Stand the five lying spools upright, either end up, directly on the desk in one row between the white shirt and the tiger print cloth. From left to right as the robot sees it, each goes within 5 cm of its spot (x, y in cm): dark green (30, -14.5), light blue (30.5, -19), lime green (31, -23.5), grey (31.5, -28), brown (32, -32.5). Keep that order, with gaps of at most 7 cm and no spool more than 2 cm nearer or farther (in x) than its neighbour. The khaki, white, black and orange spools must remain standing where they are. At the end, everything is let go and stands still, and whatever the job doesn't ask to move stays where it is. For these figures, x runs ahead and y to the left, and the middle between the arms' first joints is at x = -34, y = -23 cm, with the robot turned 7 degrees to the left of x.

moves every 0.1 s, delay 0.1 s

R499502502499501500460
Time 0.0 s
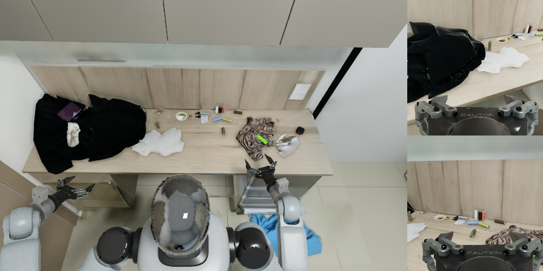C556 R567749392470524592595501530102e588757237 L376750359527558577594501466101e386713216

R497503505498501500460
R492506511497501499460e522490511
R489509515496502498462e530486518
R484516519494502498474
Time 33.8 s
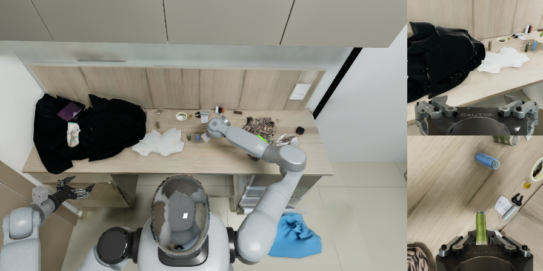C556 R525778459504576565434453559019e591704357 L376750359527558577594501466101e386713216

R485500482506488485500
R483499483506488485500
R485499483506489485500e492498505
R484498484506488485500e491500505
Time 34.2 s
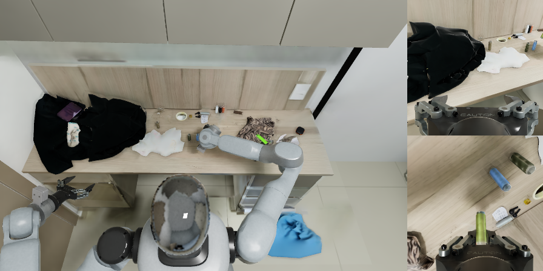C556 R519777453510568573416466543019e588701359 L376750359527558577594501466101e386713216

R486504484506488486500
R488506486506489485500
R491512488506489485500
R492515491506488485500
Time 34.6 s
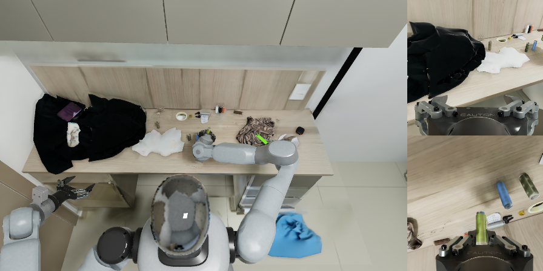C556 R514778448511559580405482526019e584700362 L376750359527558577594501466101e386713216

R497519493504491488500
R497518496503494491500
R499516498502495493500
R500510499501497496500e498508501
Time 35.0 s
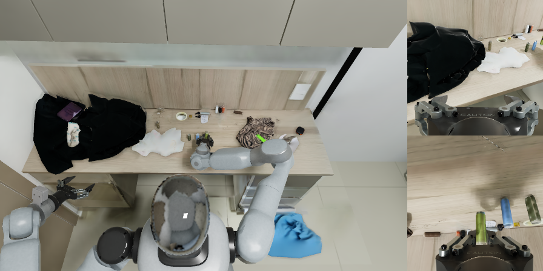C556 R512784446510552585401497514019e580701364 L376750359527558577594501466101e386713216

R501507500e500509500
R501508501
R501508501
R500508501
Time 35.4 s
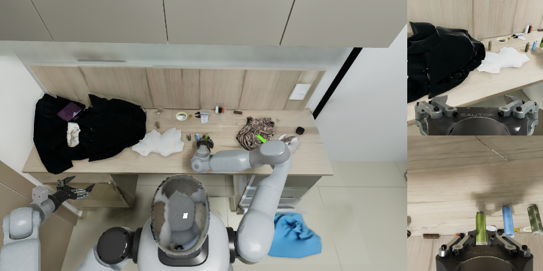C556 R512787446510551585401499512019e580703364 L376750359527558577594501466101e386713216

R500509500
R500509500501499499500
R500505501
R500503500
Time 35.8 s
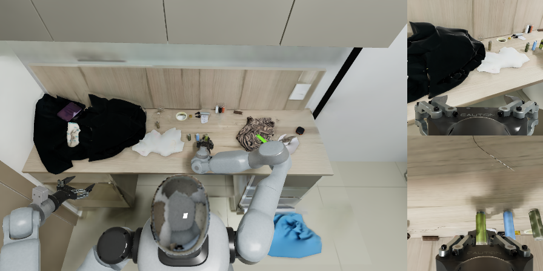C556 R512789446510551586401499512019e579705364 L376750359527558577594501466101e386713216

hold
hold
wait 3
R500501500500500499516
R500501500499500499516
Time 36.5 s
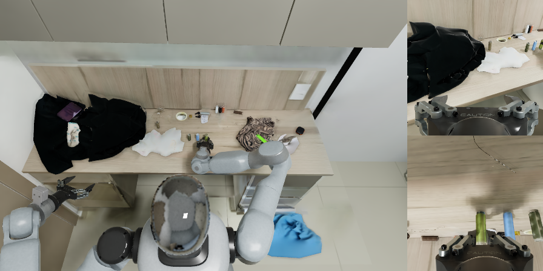C556 R512790446510550586401499511020e579705364 L376750359527558577594501466101e386713216

R500501500499500500512
hold
R500498501
hold
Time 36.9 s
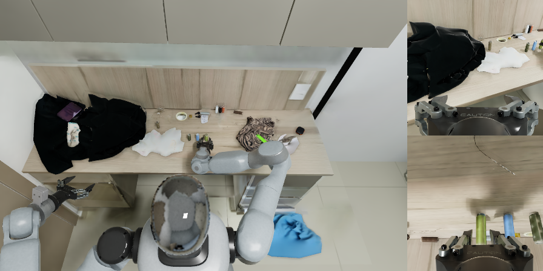C556 R512790446510551585401500511033e579705364 L376750359527558577594501466101e386713216

hold
R500496499
R500492498
R499483494500501501500
R498476491499502503500
R497472492497504508500
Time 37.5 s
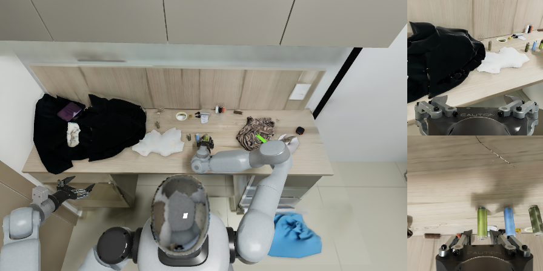C556 R513786444511551585401499513033e580703363 L376750359527558577594501466101e386713216

R497472495496506512500
R498479502495507515500
R499488507495508516500e515509492
R502496514495509516500e513515493
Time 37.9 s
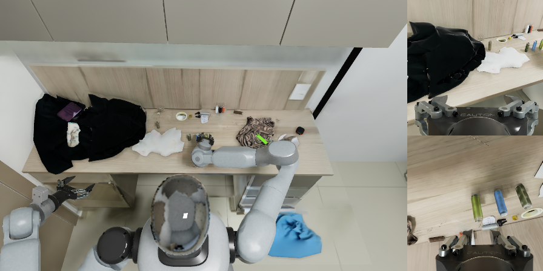C556 R512777443509557581403485521033e585700361 L376750359527558577594501466101e386713216

R502503517494509516500
R504503522494509516500
R505503525494509516500
R506503527494510516500
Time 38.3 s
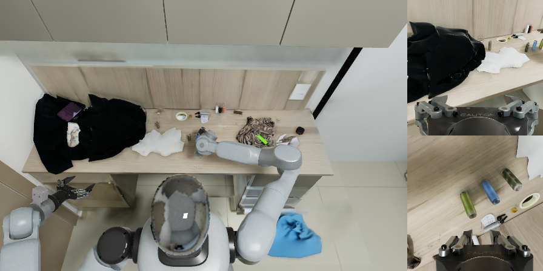C556 R513777451503566575415462537033e589706358 L376750359527558577594501466101e386713216

R506503527494510516500
R505503526494509516500e500520497
R505504526494509516500e498520498
R505505526494510516500
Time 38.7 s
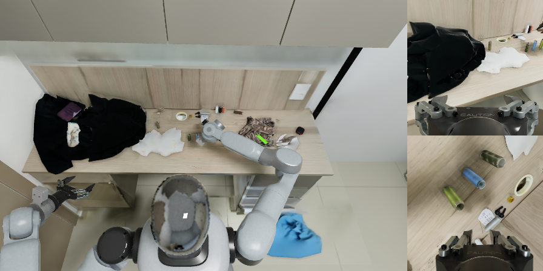C556 R514778461496572569432447551033e589712357 L376750359527558577594501466101e386713216

R505504526494510516500
R504504526494509516500
R505504526494509516500
R504504525494510516500
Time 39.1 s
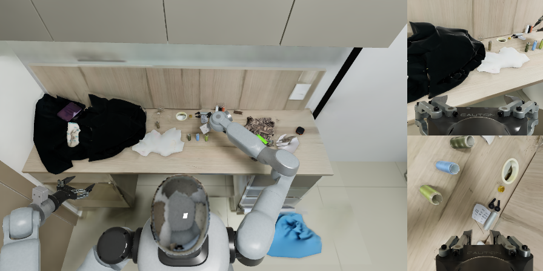C556 R516779472487575564454438563033e587718358 L376750359527558577594501466101e386713216

R505505525494510516500
R503507523494509516500
R503508521494509515500
R501506513496506509500
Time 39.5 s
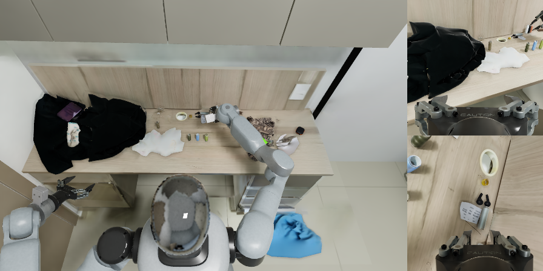C556 R517781481477576561478435573033e582722359 L376750359527558577594501466101e386713216

R499506510497505507500
R496507509497505509500
R498508508497504509500
R500507506497503506500
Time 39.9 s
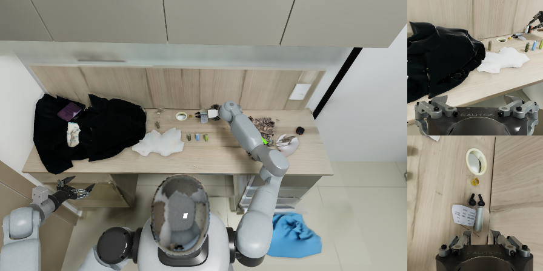C556 R517784485472575559492436577033e578724361 L376750359527558577594501466101e386713216

R498505505498503505500
R495505505499502504500
R496506504498502504500
R496506504498502504500
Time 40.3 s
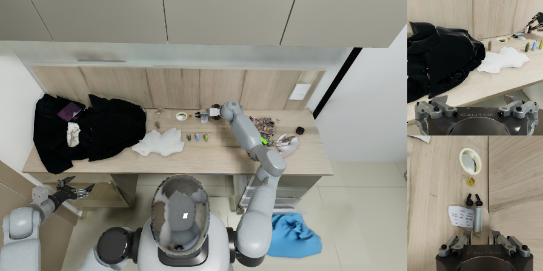C556 R517786488469575559499438578033e576726361 L376750359527558577594501466101e386713216

R498504503499502503500
R498503501
R498501500
R497501500
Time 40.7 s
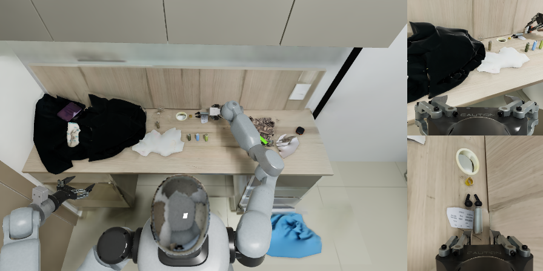C556 R516787489468574559503439579033e574726362 L376750359527558577594501466101e386713216

R498501500
R498500500
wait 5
R497505504500498500500
R494510508
R495514511500499500500
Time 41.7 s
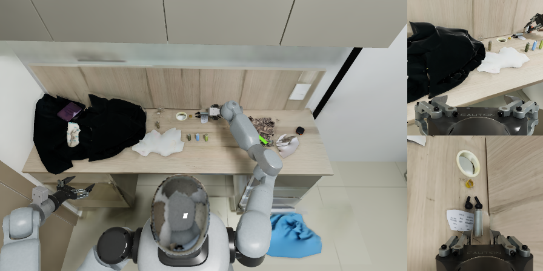C556 R515788489466574558502439579033e573726362 L376750359527558577594501466101e386713216

R495516512500499500500
R498516512
R499514510
R501509508
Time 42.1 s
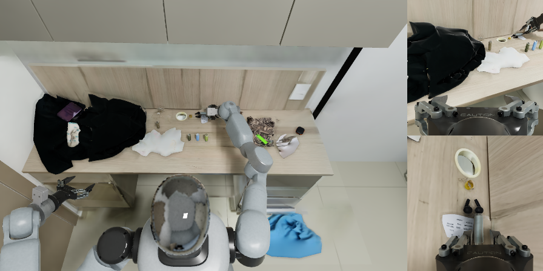C556 R511794494464574557501439579033e563727365 L376750359527558577594501466101e386713216

R502507505
R502505503500500499491
R502506501500500499491
R502505500500500499487
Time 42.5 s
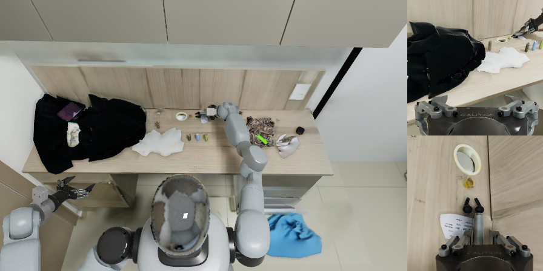C556 R511796496465574557501439579029e558726367 L376750359527558577594501466101e386713216

R501505499500500499491
R500504499500500499488
R500503500500499499491
R500502500500499499494
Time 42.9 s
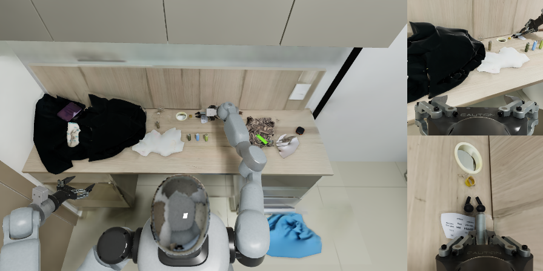C556 R511797496465574558501439579017e557727367 L376750359527558577594501466101e386713216

R502502500500500499494
R502502499500500499494
R503498499499500499504
R504495499
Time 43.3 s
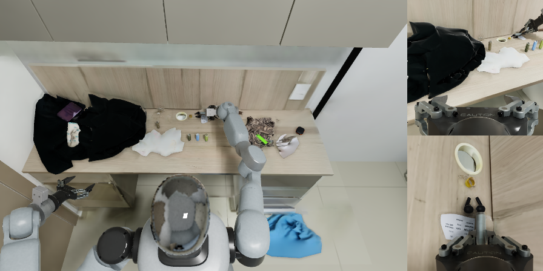C556 R510797496465574557500439579017e557726367 L376750359527558577594501466101e386713216

R505488499
R506481500
R504476500
R503475500
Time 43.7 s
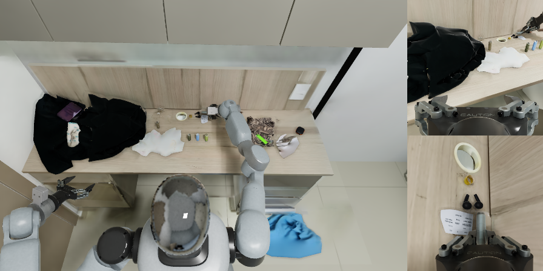C556 R513795495466575556500440580017e560725367 L376750359527558577594501466101e386713216

R501484500
R499492501
R498498500
R498498500
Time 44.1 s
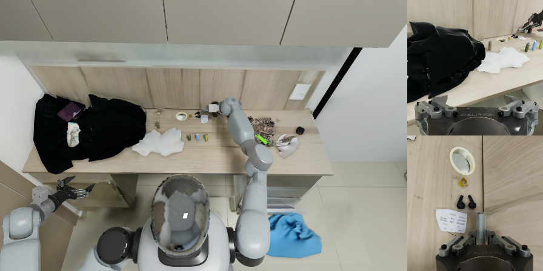C556 R514789495466575557500439580017e563723366 L376750359527558577594501466101e386713216

R499498500
R499498500
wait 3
R501497499502499498500
R501495497503498496500
R501492493505496491500
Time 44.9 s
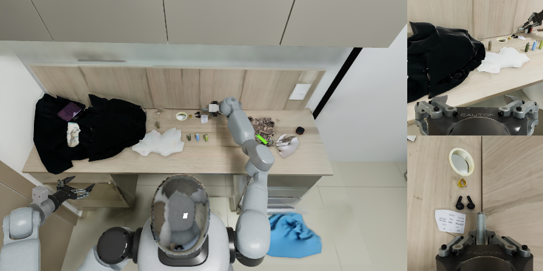C556 R514787495466574558499438579017e565723366 L376750359527558577594501466101e386713216

R500489489506494486500
R499488484507492484500
R499487482508491484500
R501493477508492484500
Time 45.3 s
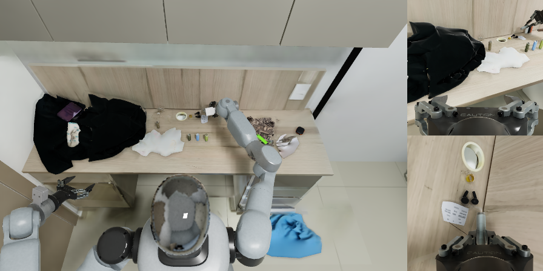C556 R516783491477575562480434572017e573721364 L376750359527558577594501466101e386713216

R501496474507492484500
R499499471507491483500
R501498472508492483500
R501499471507492484500
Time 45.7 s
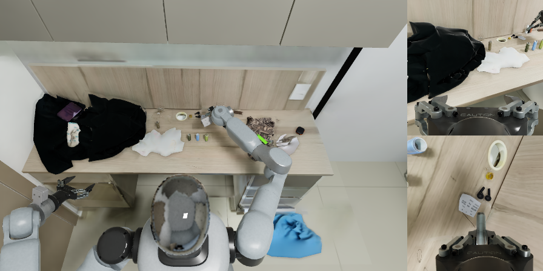C556 R518780481489572568457435562017e582719360 L376750359527558577594501466101e386713216

R501499472507491484500
R502498472507491484500
R503500471507492484500
R502500472507492484500
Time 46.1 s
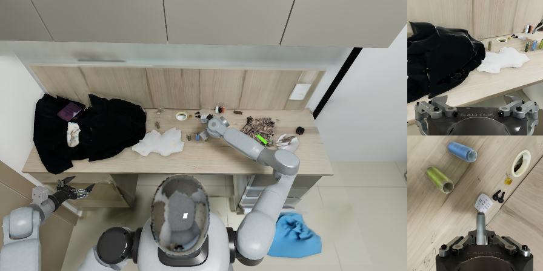C556 R520779472497568574438441552017e588716358 L376750359527558577594501466101e386713216

R502500471507492483500
R503499472507492483500e509500494
R502500472507492484500e509503494
R502503471506492485500
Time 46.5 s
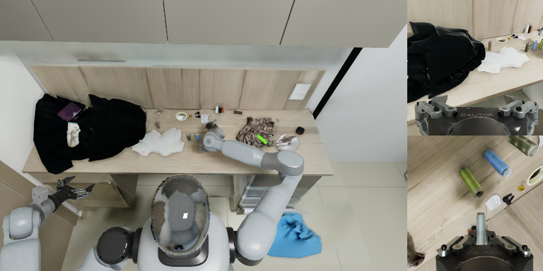C556 R522777460506557582418456537017e593712355 L376750359527558577594501466101e386713216

R503503471506492484500
R503502476507493484500
R502505478507493484500e502505498
R501512482506492483500e500511498
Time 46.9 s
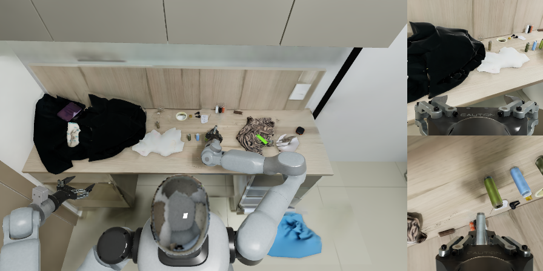C556 R524777450510547588406474525017e594711354 L376750359527558577594501466101e386713216

R501520484505492484500
R501522490505494487500
R500521493503496490500
R501518496502497493500
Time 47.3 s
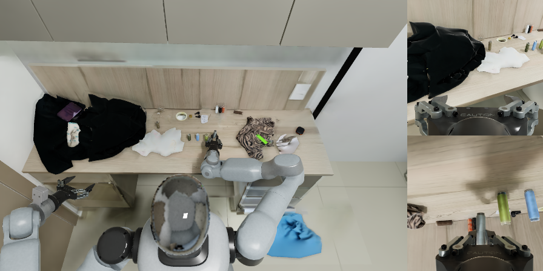C556 R524782446510537592401493514017e593715354 L376750359527558577594501466101e386713216

R501510499501499496500e500513497
R501509499e502515495
R501509500
R502510500500500499500
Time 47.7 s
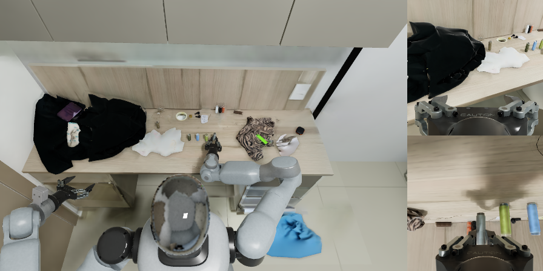C556 R524787445511536593401498512017e592719354 L376750359527558577594501466101e386713216

R501508501
R499509500
R500509500501499499500e501512496
R499507499e502510496
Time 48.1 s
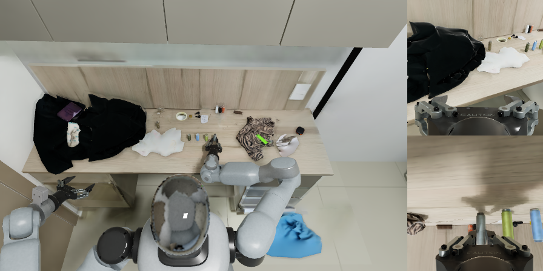C556 R524789445511535593401498512017e592721354 L376750359527558577594501466101e386713216

R502505499
R501502500
R501502500
R501502500
R501502500
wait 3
R500501500499500500517
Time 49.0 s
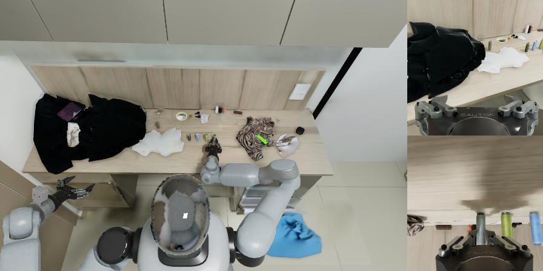C556 R524790445510534593401499512017e592723353 L376750359527558577594501466101e386713216

R500501500499500500517
R500500500500500500513
hold
hold
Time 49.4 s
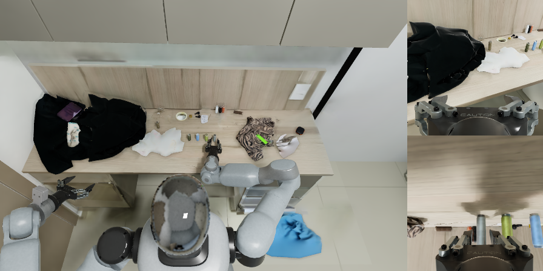C556 R524791445511535593401499512033e592723353 L376750359527558577594501466101e386713216

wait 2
R500495499
R500491498
R499482495500501501500
R498475492499501503500
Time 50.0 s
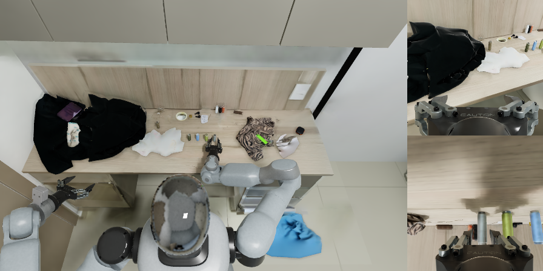C556 R525789444511535593401499512033e593722352 L376750359527558577594501466101e386713216

R498471493498503508500e512496493
R501471495497506512500e512499491
R504480500495508515500
R507488506495508516500
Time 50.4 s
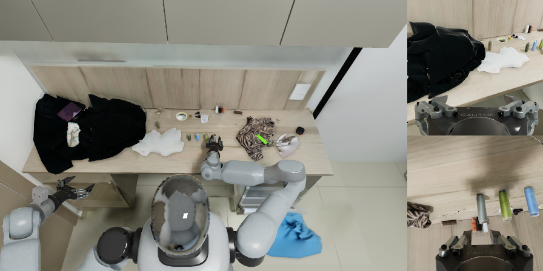C556 R526779442513540591403487520033e597720350 L376750359527558577594501466101e386713216

R512493513496509516500
R517499517496509516500
R521501522496509516500
R524502525495510516500e508512489
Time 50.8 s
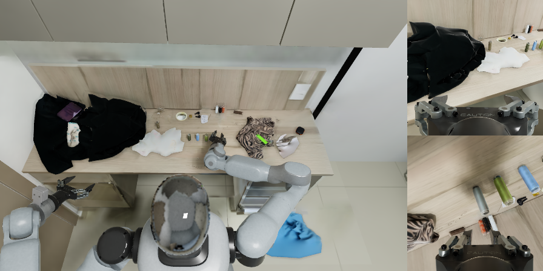C556 R531777447513549586412466533033e600721347 L376750359527558577594501466101e386713216

R524501526495510516500e506514490
R524502525495510516500
R525502525495510516500
R525501525495510516500
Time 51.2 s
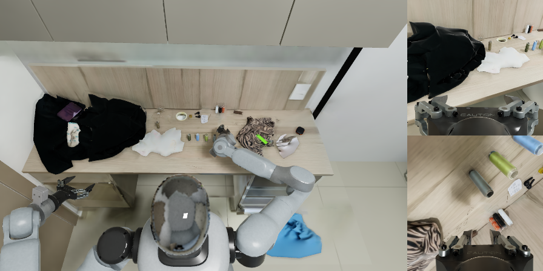C556 R539778455512557581426451545033e603724343 L376750359527558577594501466101e386713216

R526502526496510515500
R525502526496509515500
R524503525495509516500
R524502525495510516500e494510501
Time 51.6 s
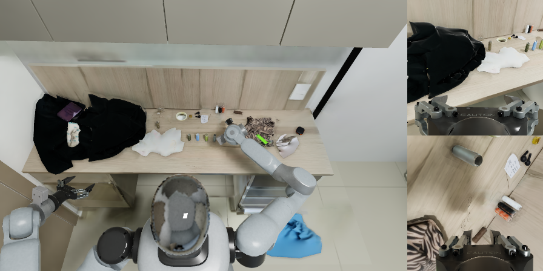C556 R550779466507565575449437559033e603726342 L376750359527558577594501466101e386713216

R524502525495510516500e491511503
R523504525495510516500
R524503525495510516500
R522503524495509516500
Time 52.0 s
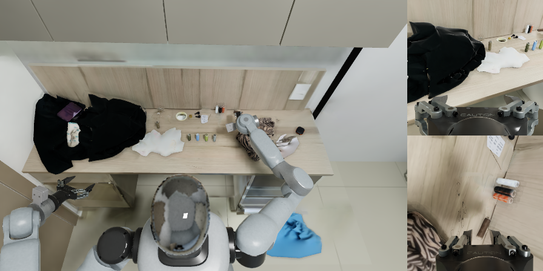C556 R559781476500571570473432569033e600729344 L376750359527558577594501466101e386713216

R521503524495510516500
R516504521495509514500
R509503513497506509500
R506504510498505508500
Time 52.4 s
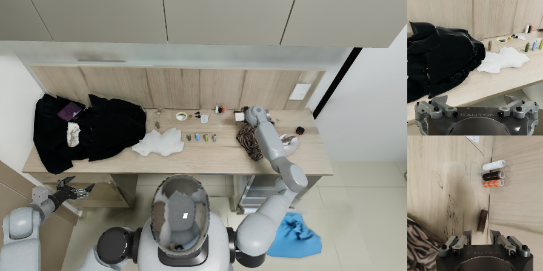C556 R565782483493575566495434575033e595730348 L376750359527558577594501466101e386713216

R503506510497505509500
R503505510497505509500
R502503508498504507500
R501504506499503505500
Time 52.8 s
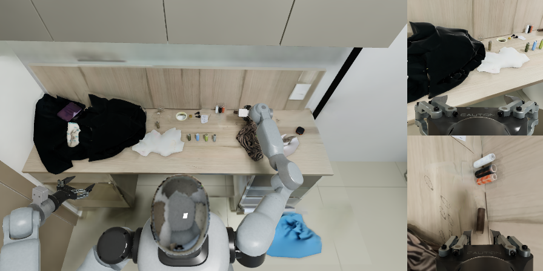C556 R567785487488576564509437577033e591730351 L376750359527558577594501466101e386713216

R499504506499502504500
R498504506499502504500
R498504506499502504500
R499503505499502503500
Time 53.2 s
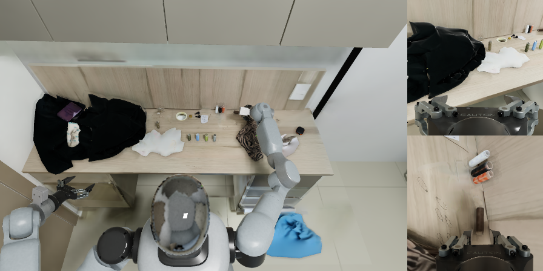C556 R567787489486576563516439577033e588730353 L376750359527558577594501466101e386713216

R499500503
R498498501
R498498501
R498499501
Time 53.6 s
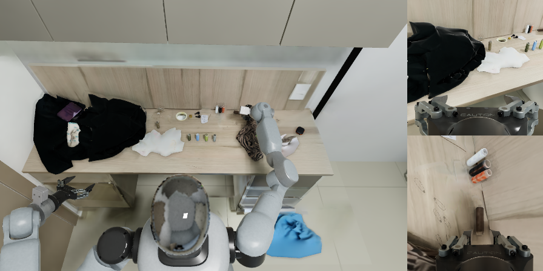C556 R568787490486576563518439578033e587730354 L376750359527558577594501466101e386713216

R498499500
R498499500
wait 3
R499505505
R499510510501499500500
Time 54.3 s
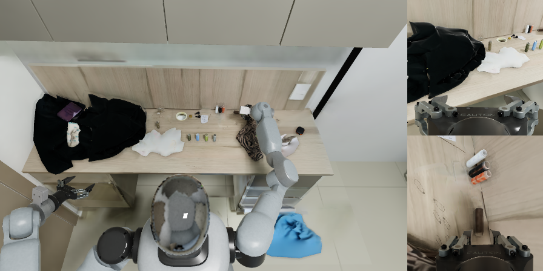C556 R567787491485576563518439577033e586730354 L376750359527558577594501466101e386713216

R500515512
R502518512499499500500
R501517511
R503514511
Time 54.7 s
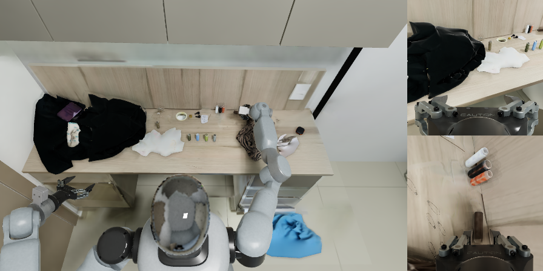C556 R565792496483575563517439577033e579729359 L376750359527558577594501466101e386713216

R504511507
R503508504
R504507501500501499492
R502506500500501499492
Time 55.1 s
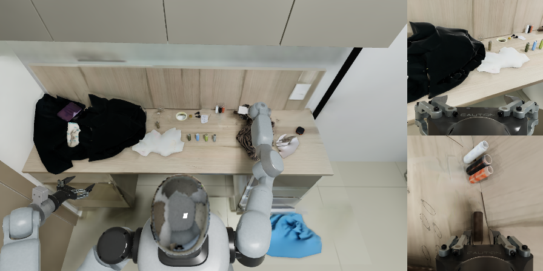C556 R566796499483575563517439577032e572727362 L376750359527558577594501466101e386713216

R501506499500500499487
R500506499500500499491
R501505498499500500488
R500504499499500500492
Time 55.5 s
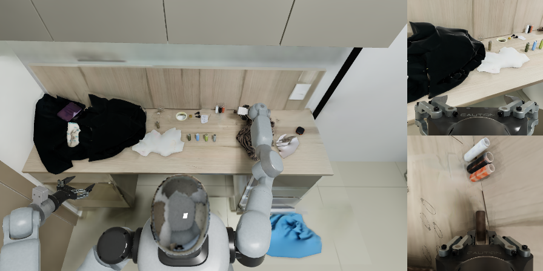C556 R566797499484575564517438577019e572727362 L376750359527558577594501466101e386713216

R500503499499500500494
R501503498500500499494
R501503498500500499494
R500499498500499500504
